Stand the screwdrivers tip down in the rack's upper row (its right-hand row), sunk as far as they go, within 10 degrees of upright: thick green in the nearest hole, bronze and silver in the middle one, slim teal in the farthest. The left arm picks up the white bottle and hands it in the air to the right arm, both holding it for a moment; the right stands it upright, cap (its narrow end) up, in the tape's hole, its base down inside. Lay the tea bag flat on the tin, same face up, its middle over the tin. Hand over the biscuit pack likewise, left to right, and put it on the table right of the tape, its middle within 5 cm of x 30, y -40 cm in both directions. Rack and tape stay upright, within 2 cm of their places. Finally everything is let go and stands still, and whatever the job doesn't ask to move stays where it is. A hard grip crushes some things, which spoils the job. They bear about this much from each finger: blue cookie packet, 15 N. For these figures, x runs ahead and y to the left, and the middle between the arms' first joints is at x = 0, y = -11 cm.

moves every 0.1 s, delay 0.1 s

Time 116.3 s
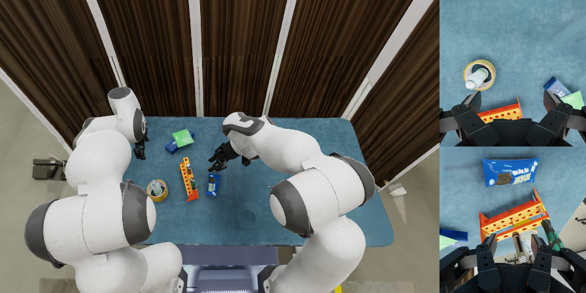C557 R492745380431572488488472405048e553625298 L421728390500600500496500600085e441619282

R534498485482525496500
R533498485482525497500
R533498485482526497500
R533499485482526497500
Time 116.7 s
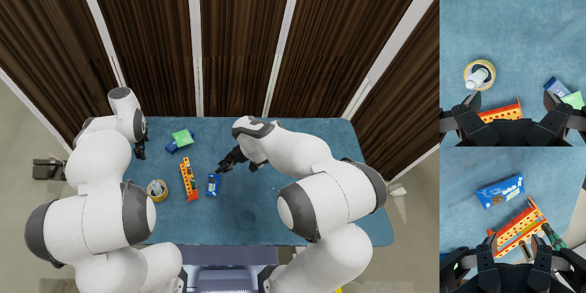C557 R502747378432573492463456418048e557623295 L421728390500600500496500600085e441619282

R532498486482526498500
R532498486482526499500
R531498486482527499500
R531498486482527499500
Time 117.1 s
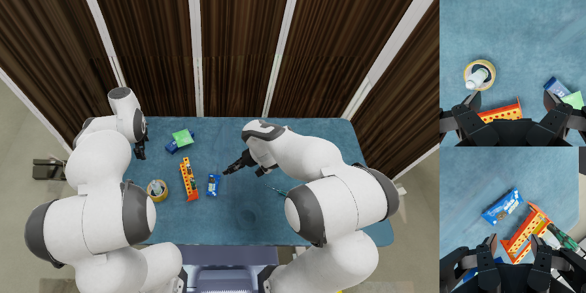C557 R511748376432573495447446435048e560622292 L421728390500600500496500600085e441619282

R530498486482527500500
R530497486482527500500
R530498487482527501500
R530498487482526501500
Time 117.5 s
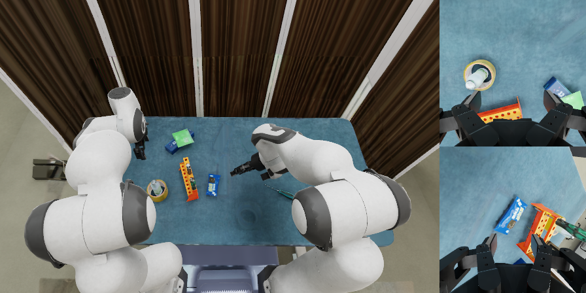C557 R520750373432574500433438459048e563621289 L421728390500600500496500600085e441619282

R530498487482526501500
R530498487482526501500
R530498487482526502500
R530498486482526502500
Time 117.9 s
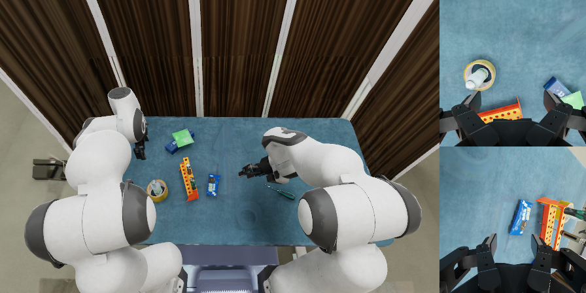C557 R529751371432574504427433487048e566621287 L421728390500600500496500600085e441619282

R531499486483526502500
R530499486483526502500
R530499486482526502500
R529498486482526503500
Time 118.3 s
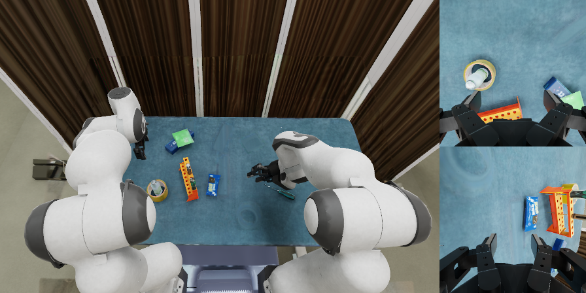C557 R539753369433573509429432519048e569620284 L421728390500600500496500600085e441619282

R530498486482525503500
R530499486482525504500
R530499486482525504500
R529499486483525504500
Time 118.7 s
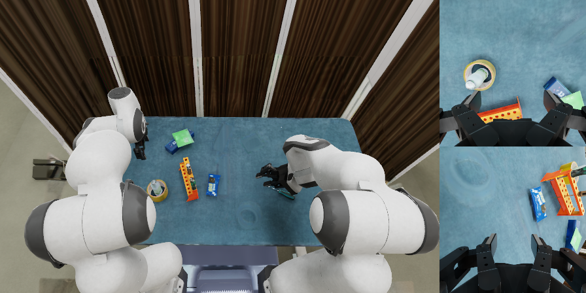C557 R548754367434574513437435543048e571620282 L421728390500600500496500600085e441619282

R528499486483525505500
R528499487483525505500
R528499487482525506500
R529499487482525506500
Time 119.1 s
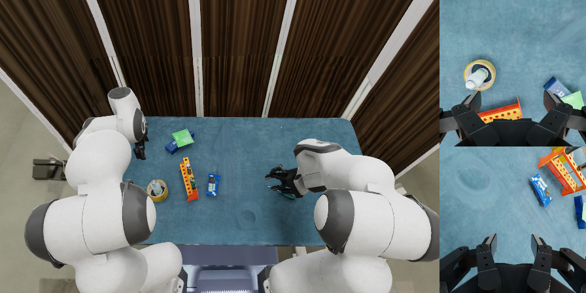C557 R557756364435574517452442566048e573620281 L421728390500600500496500600085e441619282

R528499487482525507500
R527499487483525507500
R526499486483525508500
R526499486483524509500
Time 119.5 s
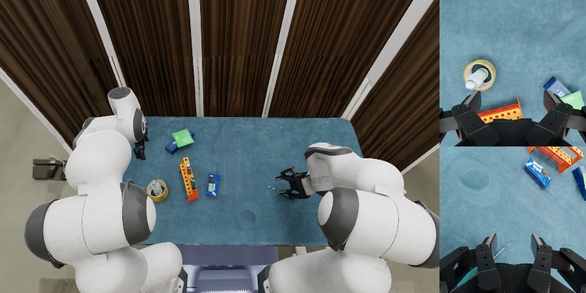C557 R566757362436574522473452583048e574620280 L421728390500600500496500600085e441619282

R526499487483524509500
R526499487483524510500
R525500487482524511500
R525501487482524511500
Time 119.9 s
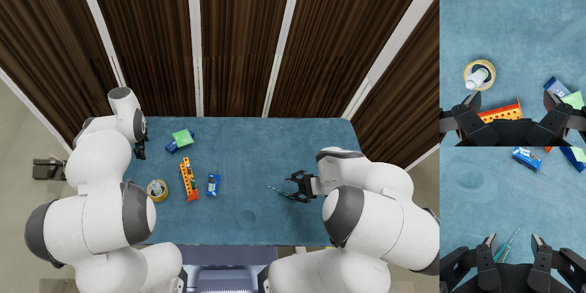C557 R576758360438573527497463593048e576620280 L421728390500600500496500600085e441619282

R526503487482524511500
R526504488482524511500
R527504489482523512500
R527504490482523512500
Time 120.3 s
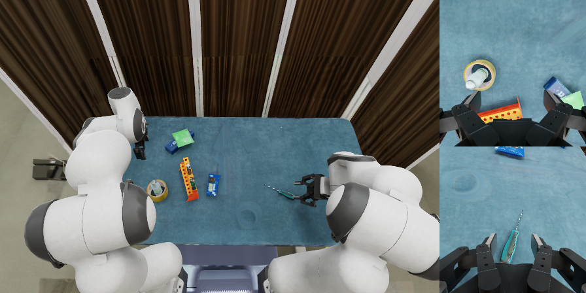C557 R584760356439573531523478595048e578620280 L421728390500600500496500600085e441619282

R523508494484521512500
R518512498485519511500
R508517502488514509500
R500518507491511507500
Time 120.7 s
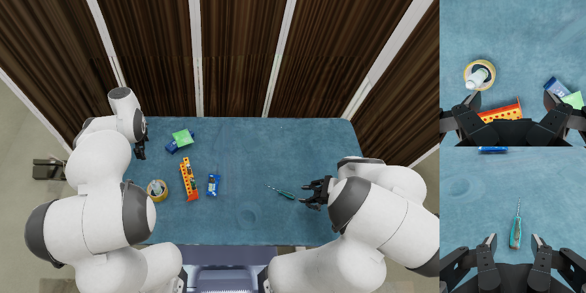C557 R590763354439572534542493590048e579621285 L421728390500600500496500600085e441619282

R495517509493507506500
R493515510495505505500
R493512511496504504500
R493510511497503504500
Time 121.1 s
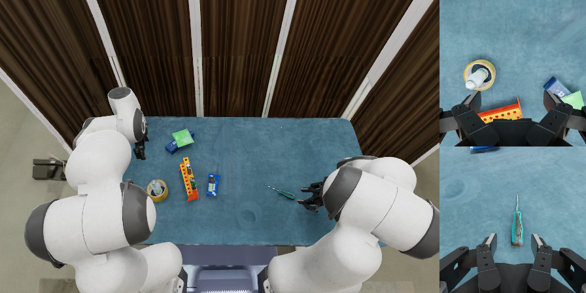C557 R589767355439572534546498589048e578623290 L421728390500600500496500600085e441619282

R493508510498502503500
R493508510499501503500
R493508510
R494506509
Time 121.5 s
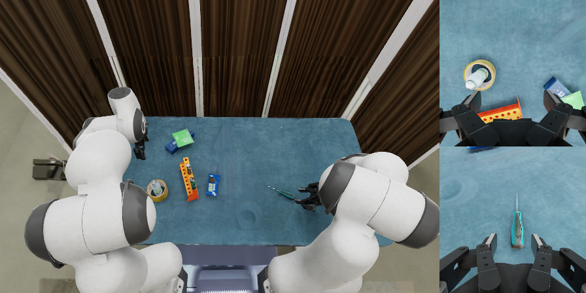C557 R588769356439572533548500588048e578624294 L421728390500600500496500600085e441619282

R496504508
R498501507
R498500507
R499500505
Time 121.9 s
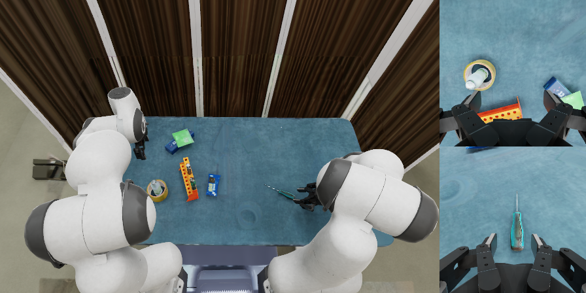C557 R587770357438571533548500588048e577624297 L421728390500600500496500600085e441619282

R500500503
hold
hold
hold
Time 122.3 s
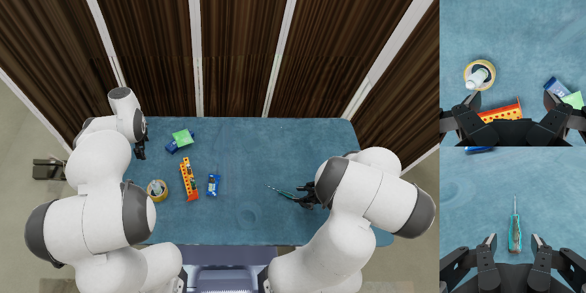C557 R587771358438571533548501588048e577625298 L421728390500600500496500600085e441619282

hold
hold
hold
hold
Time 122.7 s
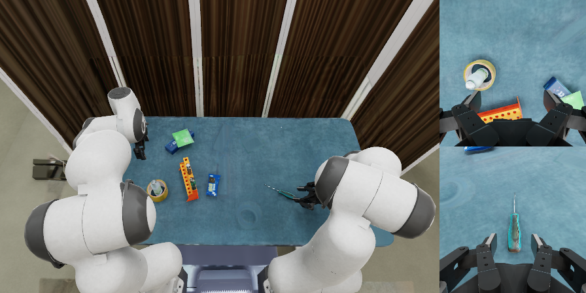C557 R587770358438571533548500588048e577625298 L421728390500600500496500600085e441619282

hold
R496506502
R493513504
R488520507
R484527508
R484526508
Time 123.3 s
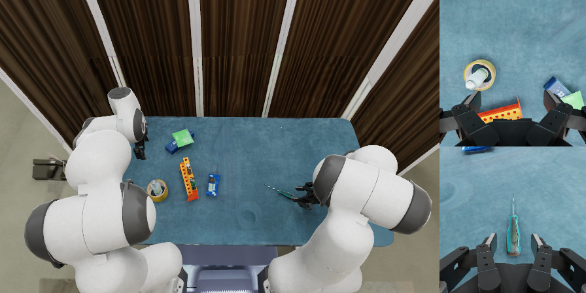C557 R584773359438570535549499587048e576626302 L421728390500600500496500600085e441619282

R486524508
R491519507
R494514506
R496510505
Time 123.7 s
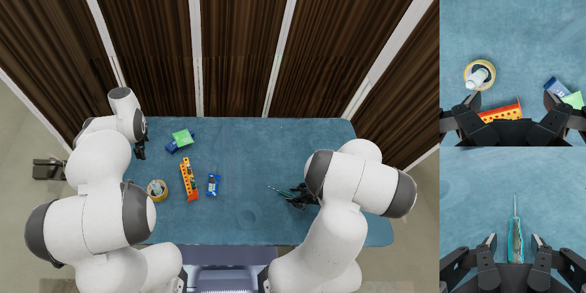C557 R580779361438571534548500588048e574629308 L421728390500600500496500600085e441619282

R497508504
R497506503
R498504502
R498504501
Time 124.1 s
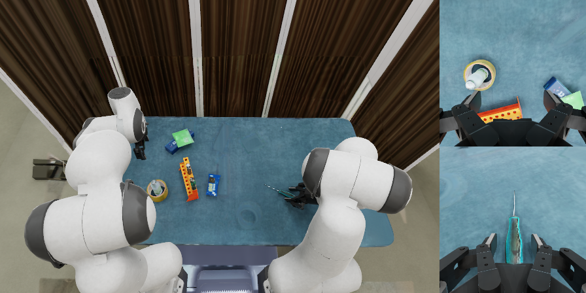C557 R580780361438571534548500588048e574630310 L421728390500600500496500600085e441619282

R498503501
R498503501499500500460
R499503501499500500460
R500502501499500500460
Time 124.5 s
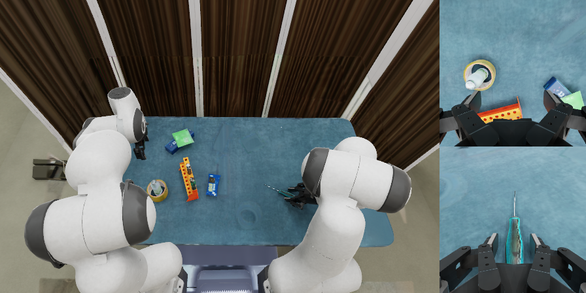C557 R579780362438571533548500588035e574630310 L421728390500600500496500600085e441619282

R501502500499500500465
R502501500500501500475
R502501499500501500478
R502501499500501500478
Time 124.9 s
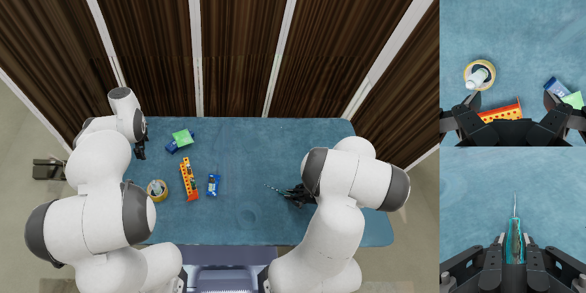C557 R579780362438571533548500588022e574631310 L421728390500600500496500600085e441619282

R502501499500500500478
R502501499
R502501499
hold
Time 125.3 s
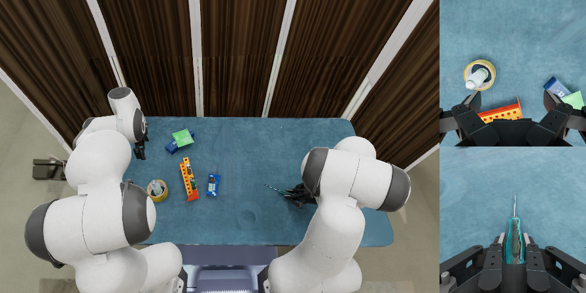C557 R579780362438570534548500588022e574630310 L421728390500600500496500600085e441619282

hold
R501495499
R500489499
R499476499501498498490
R499463499502496498490
R494453501505492496490
R488448502508489495490
